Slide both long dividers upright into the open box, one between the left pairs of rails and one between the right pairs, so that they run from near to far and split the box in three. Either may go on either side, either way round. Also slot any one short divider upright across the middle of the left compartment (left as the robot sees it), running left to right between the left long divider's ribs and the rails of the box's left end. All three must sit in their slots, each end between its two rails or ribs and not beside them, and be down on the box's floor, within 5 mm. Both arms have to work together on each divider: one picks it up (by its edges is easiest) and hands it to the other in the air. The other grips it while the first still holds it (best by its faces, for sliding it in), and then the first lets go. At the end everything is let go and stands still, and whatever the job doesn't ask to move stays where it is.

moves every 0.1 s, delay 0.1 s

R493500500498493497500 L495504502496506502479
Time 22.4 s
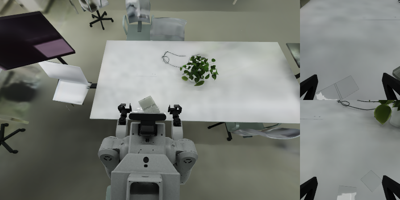C568 R559799357502540592600497499089e553785199 L432799361500538592600502499085e433786203

R486501500495485494500 L489508503492513504479
R484501500493481492500 L483509505491516507487
R487500501494482492500 L479507508491516508500
R487498502495482492500 L485508507491517507500
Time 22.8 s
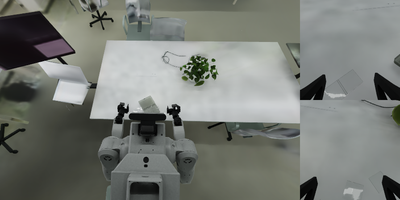C568 R553799357486547587597490521089e565785201 L427803362513548586598507481067e420785206

R484500501494481492500 L485509507491517507500
R486500501494482491500 L484510506490516507500
R487498502495482491500 L482510506490516507500
R487498502495482492500 L482509507491517507500e436480529
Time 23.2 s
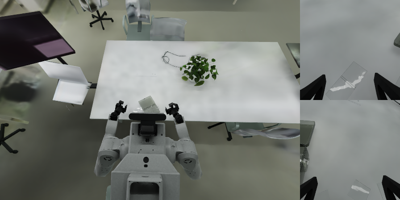C568 R545800356470557577587483547089e584782209 L424807364528560575590510458067e399782215

R488498502494482492500 L482511507490517508500e437477531
R488499503494482492500 L482513506489518508500e439474533
R488499504495482492500 L484514505489519508500e442472536
R489499505495482491500 L484515505489519508500e446470537
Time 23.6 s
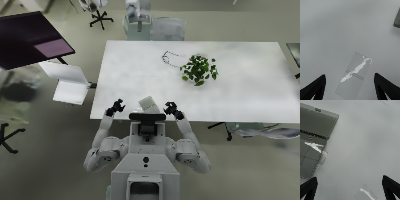C568 R538799355457566561569481570089e602778222 L420812365537571560579510439067e380774226

R489498504495483491500 L485516504489518508500e451470539
R490497506495483491500 L488516504490518508500e458471539
R490497506495483492500 L490515504491518508500e465473539
R489497507495482492500 L491513504492516508500
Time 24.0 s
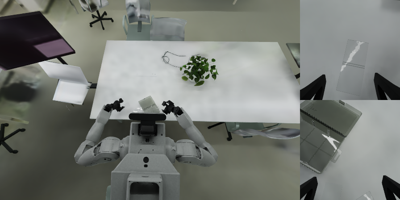C568 R532800354451576543547481586089e614772238 L418820364543582538560505420067e366766239

R489496507495482492500 L492511505492515507500
R494496508497488494500e510489536 L495506505496509504500
R494496507497488494500e507490535 L494504506500503502500
R493497507498489495500 L496505502
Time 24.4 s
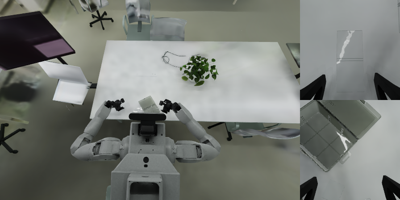C568 R527800354451583526525485596089e620767254 L417823366543586526547503412067e361761248

R492497506498490496500 L498511497
R496496508499494498500 L499508497
R496497506499495498500 L499506498
R494499504498493497500 L499505498
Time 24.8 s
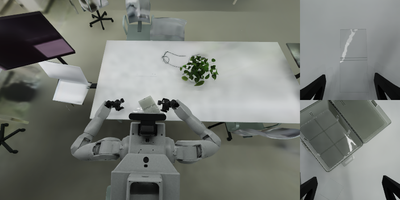C568 R526799355452585521516485598089e621765262 L417825365543586526547503412067e361761248

R492500501497492497500 L499506498
R493496506498492497500 L499507497
R496496507499495498500 L499506497
R498496507 L499504498
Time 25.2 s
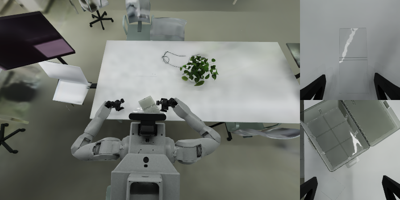C568 R523799355454588512505489599089e621764268 L417826365543586526547503412067e361761248

R499499503 L499503499
L499502499
L499502499
L499502499
L499501499
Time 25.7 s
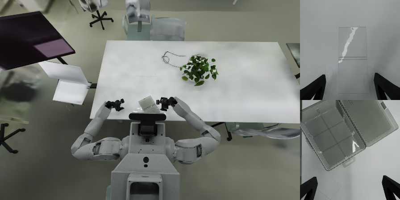C568 R523799356455588512505489599089e621763269 L417827365543586526547503412067e361762248

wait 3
L500503499
L501506498500499500500
L501508497
L502509497
L502508498
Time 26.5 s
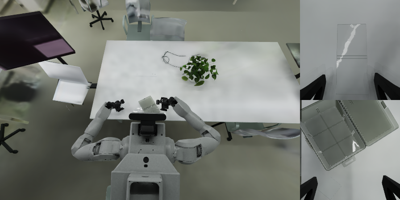C568 R524799356455588512505489599089e621763269 L417830364543587526548503412067e362762247

L501506500
L500504501
L500503501
L500503501
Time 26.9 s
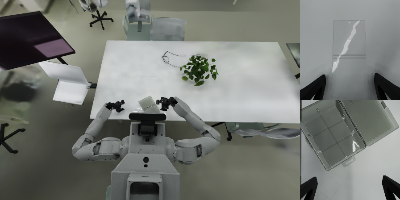C568 R524799356455588512505489599089e621763269 L417832363543587526548503412067e363763247

L501503501
L500503501
L500500500
hold
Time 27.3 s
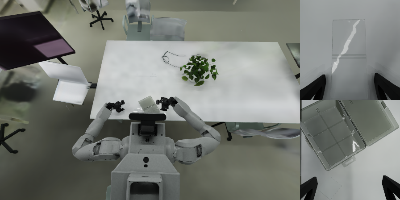C568 R524799356455588512505489599089e621763269 L417832363543587526548503412067e363763247

hold
hold
R494499499503493499460 L500502500500500500475
R488498498506486499460 L500504500499501499475
R485496498507482499460 L500504500499501500485
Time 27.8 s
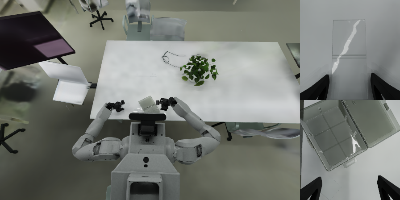C568 R521800354454588510495487599056e621763271 L417832364543586526548503412047e363763247

R487494501508483499476 L500503500
R488493502508484498492 L500503500
R487494501507484498500 L500503500
R485495499507483499500 L500492499499500500506
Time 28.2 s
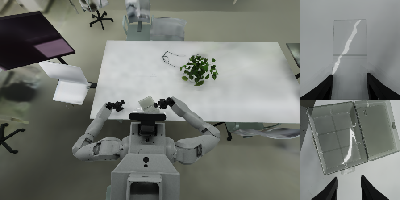C568 R516799353455589507471478593032e620761276 L417832364544586525547502412047e362763247

R484494501508483499500 L500480499
R485495500507483499500 L501473500506505499500
R485495500507483499500 L500470502512511499500
R485495500507483499500 L499476498513514499500
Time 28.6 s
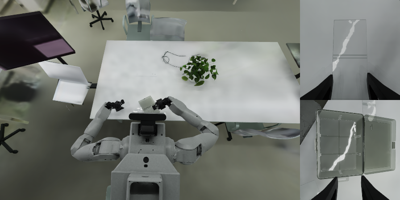C568 R511798352455589504449470581032e618761281 L418824364547583529542509409047e360760246

R485495500508483499500 L500478497513514499500
R484494500508483499500 L503479497514514498500
R485494500507483499500 L506478497514514498500
R484494500507483499500 L510480497513514499500
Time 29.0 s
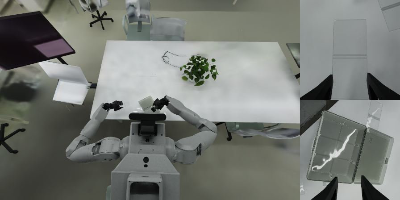C568 R505797351456590501431465563032e616761286 L419815364556575535524526406047e356755243

R485495500507484499500 L514481496513514499500
R484495499507483499500 L518484497514514499500
R484495499507483499500 L519487496514514499500
R484495500508483499500 L521491496514514498500
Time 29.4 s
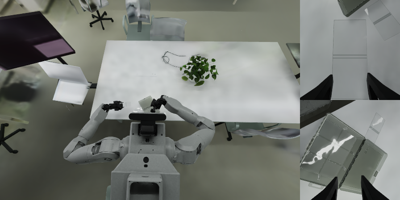C568 R499796350458591499416461538032e612761292 L426808363565566538505547412047e354753241

R484495500508483499500 L523493495514514498500
R485495499507483499500 L524496495513514498500
R485495499507483499500 L525496496513514498500
R485495499507483499500 L524496498514514498500
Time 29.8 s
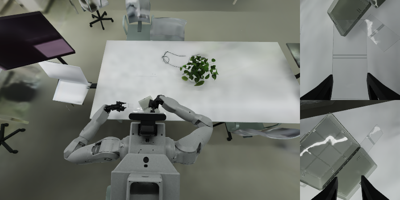C568 R494795349460591498410460516032e609761296 L435808359573558535491560420047e355754241

R484495499507483499500e486502512 L522493501515513498500
R484495500507483499500e485502512 L522494501515513498500
R483495499507483499500 L523494500514514498500
R484495498507483499500 L523495499514514498500
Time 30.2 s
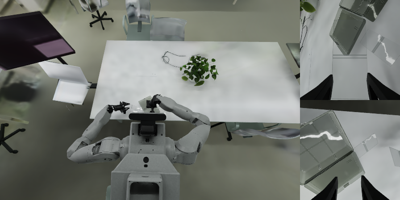C568 R489794348462593496408462491032e604761301 L444807357582549531479575437047e359758241

R484495499507483499500 L523494500515513498500
R484495499507483499500 L523495500515513497500
R484495499507483499500 L524495500514514497500
R484495499507483500500e493486521 L524496500514514498500e505507517
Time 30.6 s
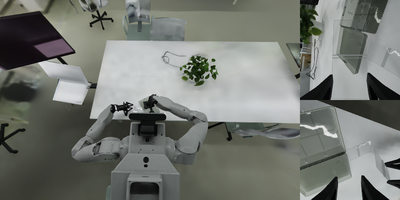C568 R483793347465594496412466465032e600759306 L453806355589540523472587459047e363763244

R484495499507483500500e494481524 L523494501514513498500e501502520
R492494503506490499500 L510495502509508500500
R492492506506492499500 L506493507508506500500
R490495501505490500500e497482519 L511495503509507499500e496496517
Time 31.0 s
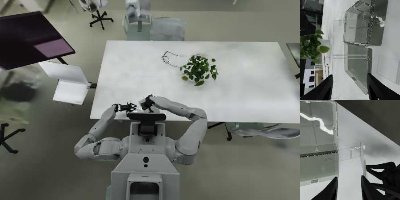C568 R479793347467594497421471447032e598754313 L461805354593534516470593477047e365765249

R489496499504489500500e497477522 L515496502510508499500e494493520
R495495501503493499500 L507497502506505501500
R497495508503498500500 L500494508505503501500
R497501504e502482513 L504493505505504499500e491490516
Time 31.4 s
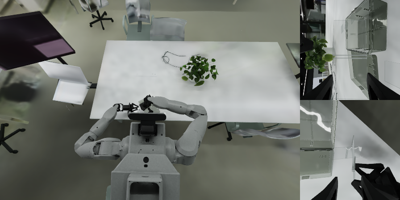C568 R477792347468595498425473440032e598749318 L465804353594532511470594486047e364764253

R497506499e503479514 L506497502506505500500e489487519
R499504501 L504498503506505501500
R498498509 L501493509506503501500
R498501505e500484511 L505494505505504500500e493490517
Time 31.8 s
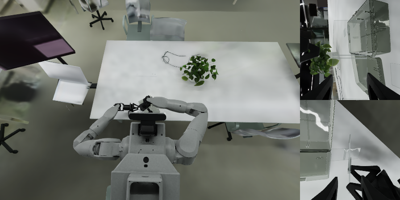C568 R476794346468595497426473439032e598745321 L467804353595531508469595495047e362761258

R498503500e501484510 L505496502503503499500e492489514
R500499503 L498498504
R499493507 L493494511503498501500
R500497503 L497497505
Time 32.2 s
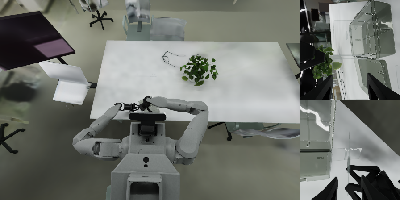C568 R475796346468595496426473439032e598742323 L469804352595530506471596498047e361760261

R499498501 L499498502
L500498502
L500499501
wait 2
R498506501
R496511501
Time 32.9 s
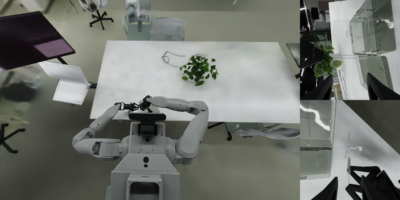C568 R475796347468595497425473439032e598741324 L469804353595530506471596498047e360760261

R496514501500501499500e494493508
R494512498e494489510
R496507501
R495501506
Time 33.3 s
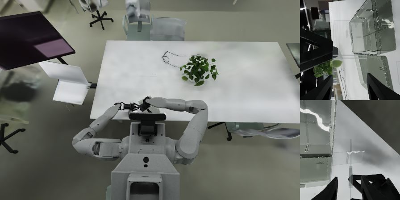C568 R474801346469595496425473440032e597740325 L469804353595530506471596498047e360760261

R496506502
R496508500e495497505
R496507499e495496505
R499505499
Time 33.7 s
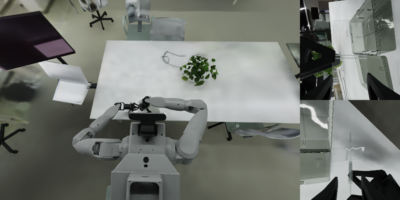C568 R473803347469595496425473440032e596739326 L469804353595530506470596498047e360760261

hold
hold
hold
R498499501501500499468
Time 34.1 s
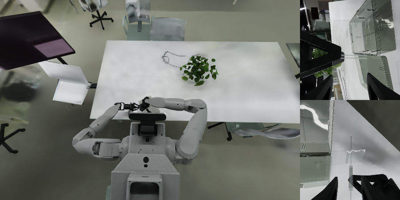C568 R473803347469595497425473440025e595739327 L469804353595530506470596498047e360760261

R497499501501500499468
R497499500500500500481
R499500499500500500494
R500501499500500500494
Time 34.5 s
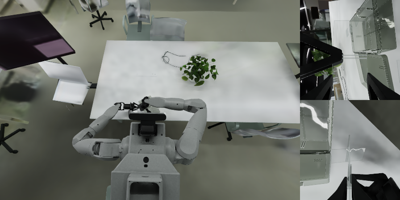C568 R472803347469595498425474440007e595739327 L468804353595529507471596498047e360759261

R500501499500500500494
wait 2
L500500500500500500521
L500500500500500500521
R504501500 L490497499500500500515e485480509
R508503500 L481494498e477470510
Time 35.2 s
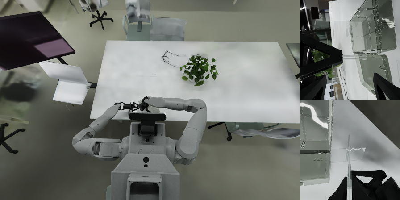C568 R472803348469595498425474440007e596738327 L468804351596529505471596498066e357756261

R522503501500503494494 L474492502495495502500
R535503502501506489494 L475491507490489503500
R530502501500505491494 L488496502491492501500
R529499503501505492494 L493499495491493500500e488481499
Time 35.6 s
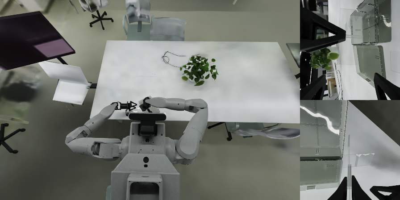C568 R482804348480598501419483444007e599736326 L461799354594530513472595485066e351747262

R534500503501506489494 L491506493487490501500e486479498
R527500500501505491494e510502493 L489502496490492501500
R525500502501505493494e510506491 L489500502493492501500
R523503499500505493494 L493503500493492501500
